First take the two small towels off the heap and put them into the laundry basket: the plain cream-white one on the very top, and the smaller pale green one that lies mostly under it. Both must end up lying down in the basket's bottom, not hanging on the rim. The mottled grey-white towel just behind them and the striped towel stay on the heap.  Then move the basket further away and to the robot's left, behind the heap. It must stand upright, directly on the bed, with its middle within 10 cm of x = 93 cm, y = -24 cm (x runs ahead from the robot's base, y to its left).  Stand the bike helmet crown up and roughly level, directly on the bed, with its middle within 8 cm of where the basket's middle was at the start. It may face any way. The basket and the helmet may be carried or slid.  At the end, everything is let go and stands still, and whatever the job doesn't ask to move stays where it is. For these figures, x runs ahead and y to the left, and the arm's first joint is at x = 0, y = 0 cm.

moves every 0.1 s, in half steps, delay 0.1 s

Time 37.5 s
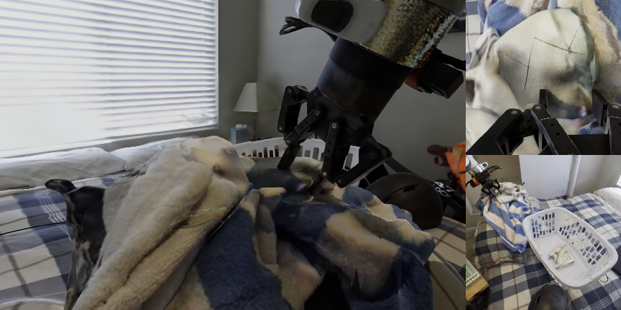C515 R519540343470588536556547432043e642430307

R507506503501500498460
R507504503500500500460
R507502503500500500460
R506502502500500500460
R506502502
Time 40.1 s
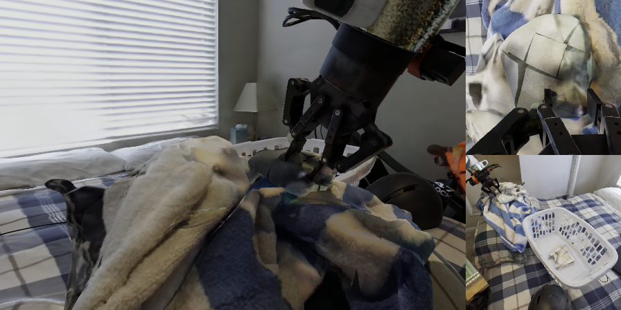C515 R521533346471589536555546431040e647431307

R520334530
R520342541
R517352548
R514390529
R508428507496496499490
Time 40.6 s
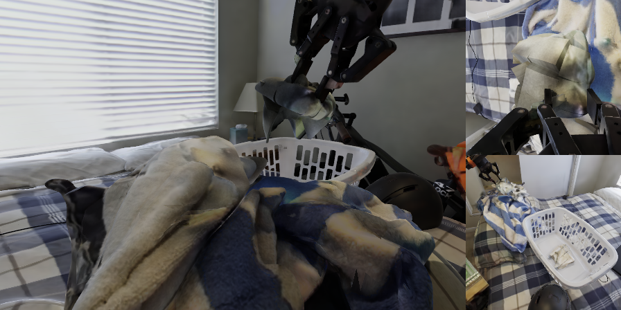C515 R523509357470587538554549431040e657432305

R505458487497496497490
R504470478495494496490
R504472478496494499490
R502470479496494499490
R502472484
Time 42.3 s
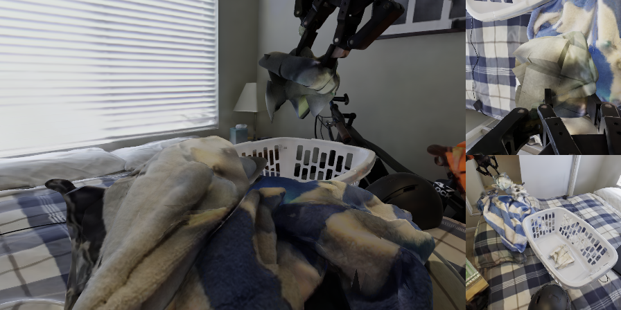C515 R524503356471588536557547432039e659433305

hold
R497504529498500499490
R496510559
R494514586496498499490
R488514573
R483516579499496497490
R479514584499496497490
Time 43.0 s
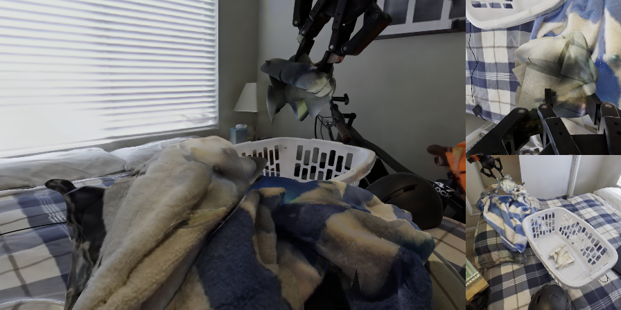C515 R526506366472590534557544431039e657432308

R478512597499496497490
R478506582
R476508585499496497490
R476508587
R476510598499494497490
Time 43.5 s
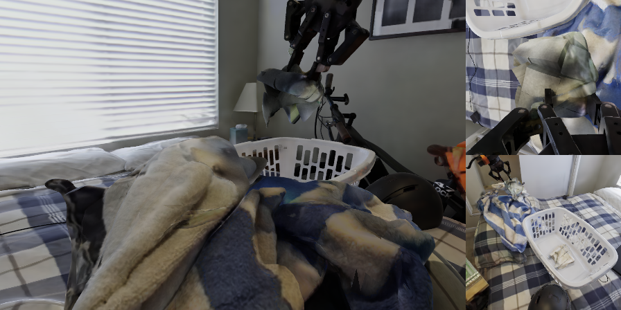C515 R526508379473591532559541431039e651430313

R478508582
R476510585498496499490
R475510589498496499490
R475512600496496499490
R478510582
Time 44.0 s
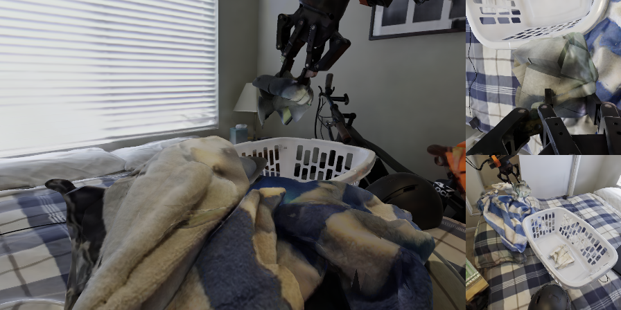C515 R525510394474592529562539431039e645429318

R476510587499496497490
R476512592
R476512602499496497490
R479510584
R477512590
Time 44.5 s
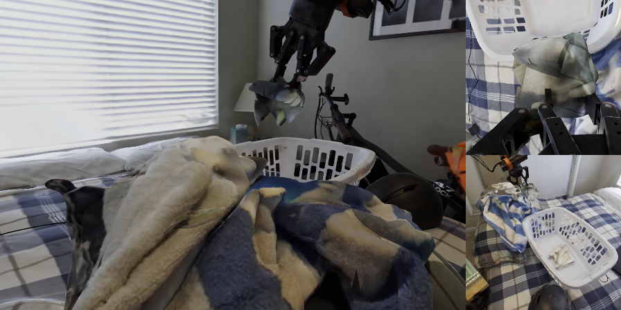C515 R525513408476593527563536432039e637429325

R476514592499496497490
R476516602
R480512587499496497490
R479520589497496497490
R479524591497496497490
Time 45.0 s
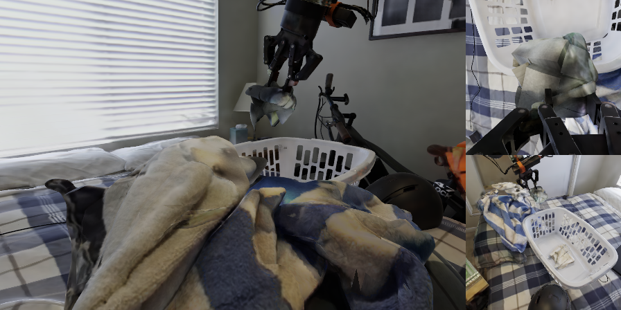C515 R523516422477594525565534432039e629431331

R479530600495496496490
R482524581
R482532581496498494490
R482540581496496494490
R482546588494496493490
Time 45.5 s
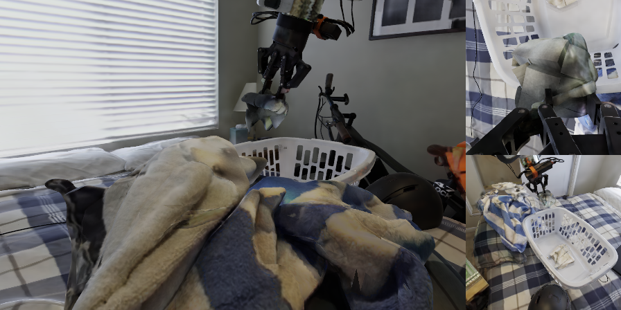C515 R522521435477595523567532433038e621434339

R484538573496496494490
R484548571496496494490
R481556570494496493490
R480566572494496493490
R482554560494496493490
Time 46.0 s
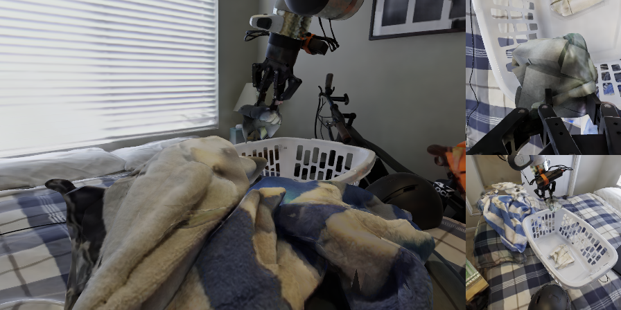C515 R520530446480596521569529434038e612439347

R481562557494496493490
R479570552493496495490
R477580551493496495490
R481564542495496496490
R480570539495496496490
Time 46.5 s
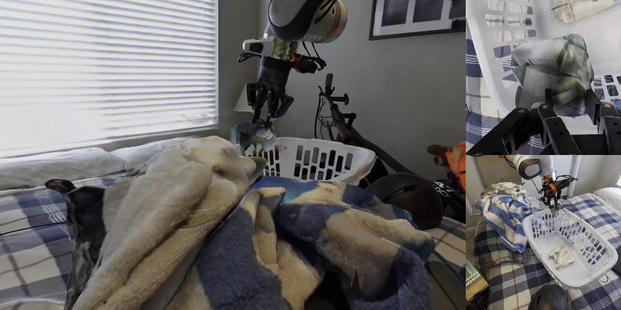C515 R519543453483597518571524434038e605446355

R478576534494496498490
R476586533494496498490
R479568530
R477574530496498499490
R474578528
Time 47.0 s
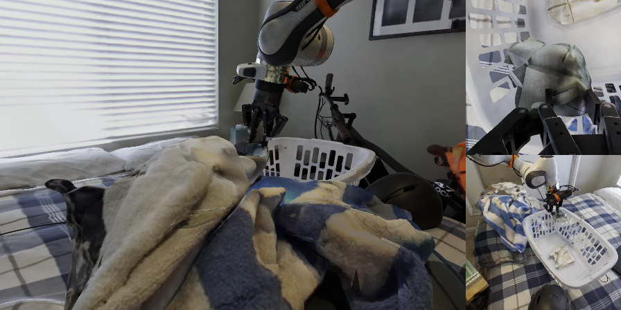C515 R517556456486598514573520435038e599454361

R472590527497496501490
R475572524
R476578527497498501490e467558534
R474582526497498501490e467564534
R474590528497496501490
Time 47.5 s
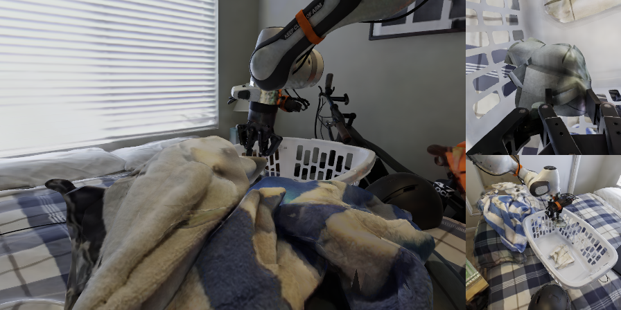C515 R515570457488599511575516435038e595461365

R476572527
R479578526
R480584524500498500490
R480594522498498499490
R481576520
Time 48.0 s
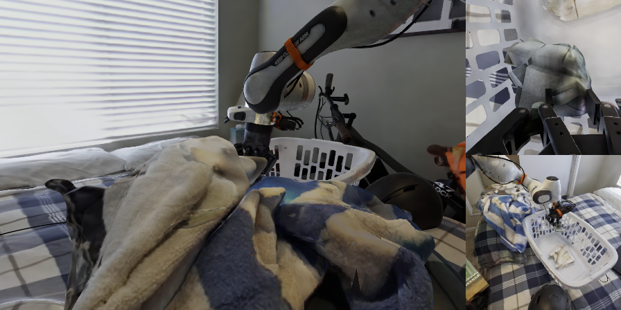C515 R513584458490599509576513436038e591470369

R490578513
R500580506
R504574501500498504490
R516576491
R524570484
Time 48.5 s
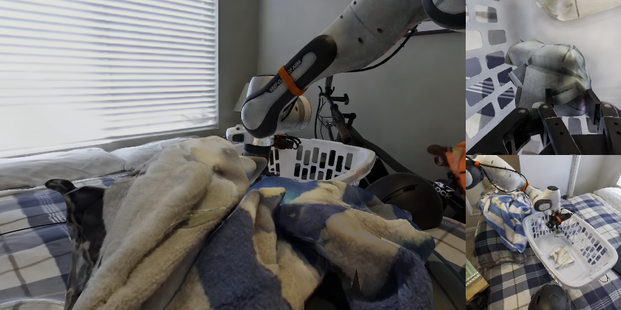C515 R514598457491599509577512437038e588477372

R527562481
R521542485
R519534486
R516528487
R516528487
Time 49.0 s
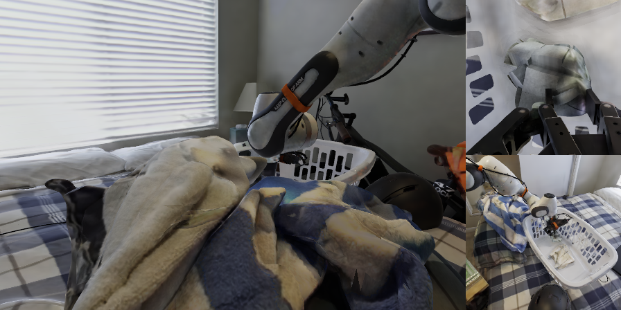C515 R518606454491599509577512437038e587478372

R516526487
R517524485
R517524485
R519524484
R519524484
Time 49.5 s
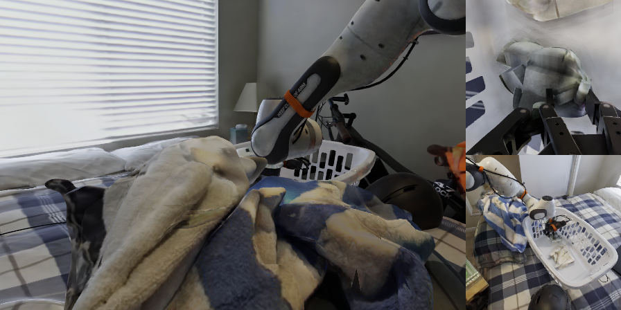C515 R520609453491599510577513437036e588478372

R517522485
R514518486
R512514487
R510510491
R507508494
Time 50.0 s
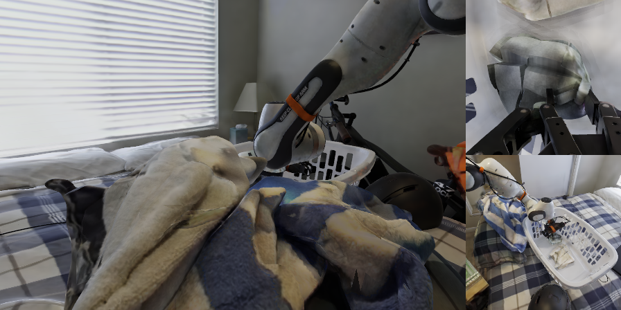C515 R522611451491599509577513437036e588478372

R503504497
hold
hold
hold
hold
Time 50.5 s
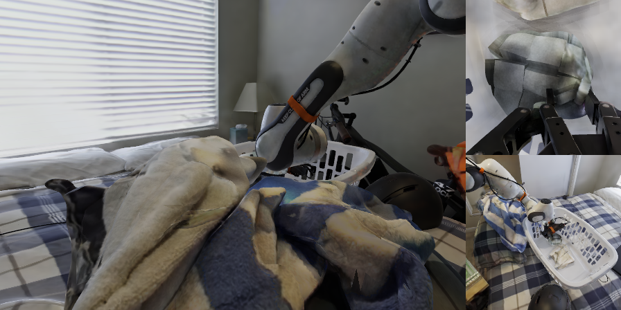C515 R522612451489599509577514437036e588478373

R501496498
R501496498
R501496498
hold
hold
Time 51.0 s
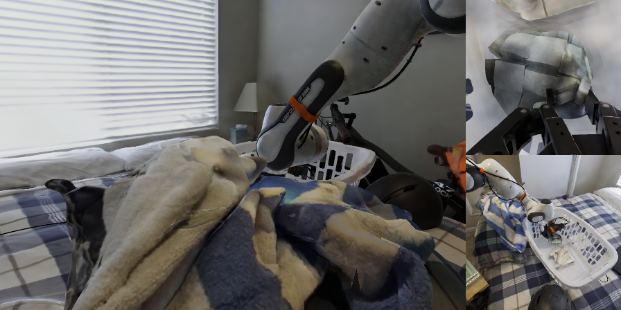C515 R522612451489599509577514437036e589478373

hold
hold
hold
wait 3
R500500500500500500540
R500500500500500500540
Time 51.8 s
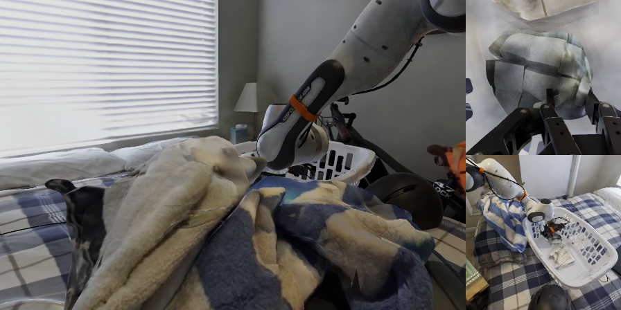C515 R522612451489599509577514437036e589477373

R500500500500500500540
R500500500500500500540
R500500500500500500537
R500500500500500500528
R500500500501500498519
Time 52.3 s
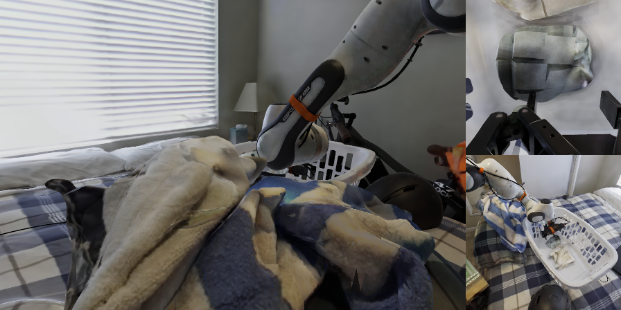C515 R522612451489599509577514437079e589477373

R500500500501500498510
hold
hold
hold
hold
hold
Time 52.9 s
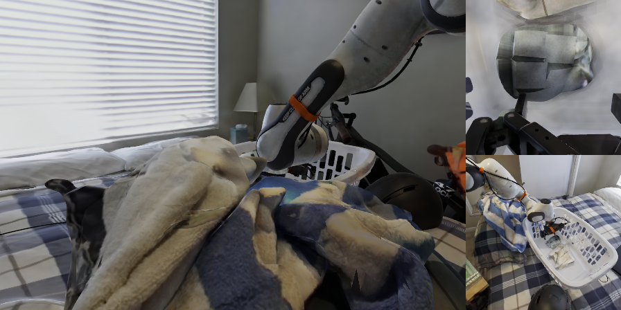C515 R522612451489599509577514437089e589477373

hold
hold
hold
R511458500
R520416499
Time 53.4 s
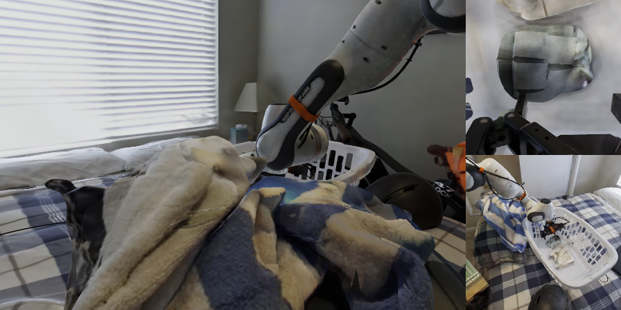C515 R522611451489599509577514438089e589475372

R530376495
R539352490
R545344484498498499500
R549346481
R552354478
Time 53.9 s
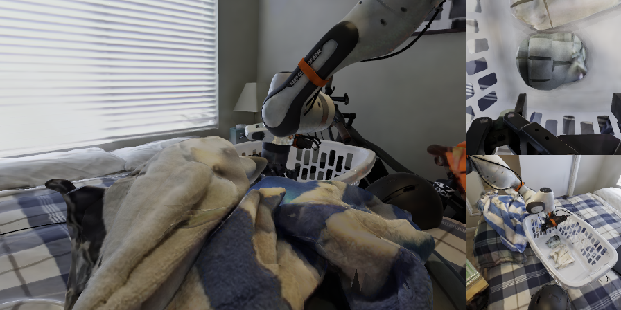C515 R526587453488599510575516436089e596462367

R551358480
R557362482
R561364483499496497500
R580376483
R597388483
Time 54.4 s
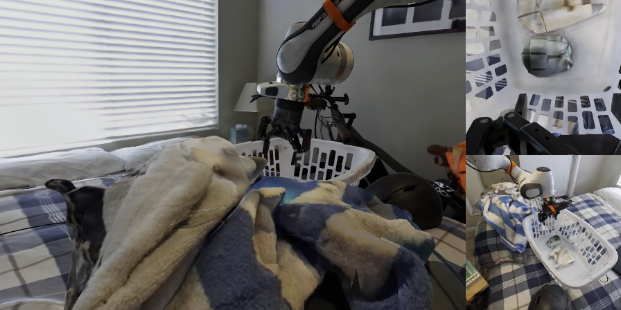C515 R534560452487599510575516436089e606448358

R610420484501496498500
R614448483
R611470482
R607490480
R604498483
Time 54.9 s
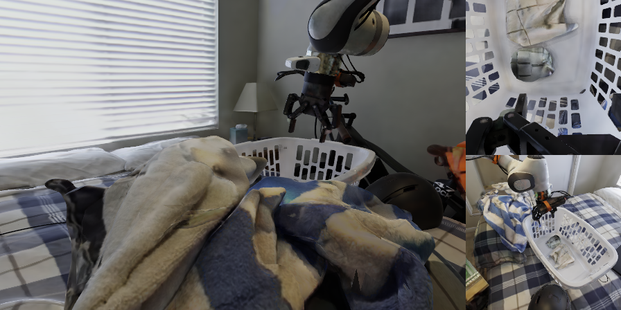C515 R553549450487599510575516436089e618439350

R600504486502494501500
R599506490504494501500
R598506492506496502500
R589506493505496504500
R564502496505496504500
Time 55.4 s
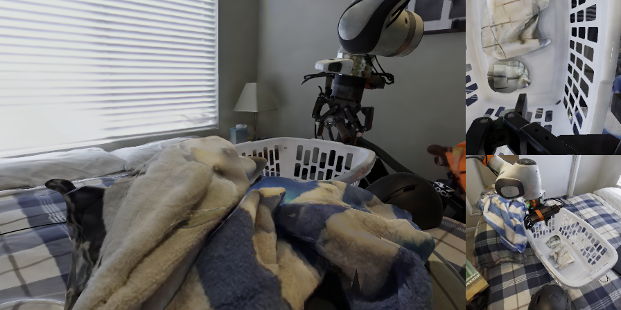C515 R572551448489599508576514436089e625435346

R551500497505496504500
R541498499507496505500
R536498502507496505500
R533498503505498504500
R528496505505498504500
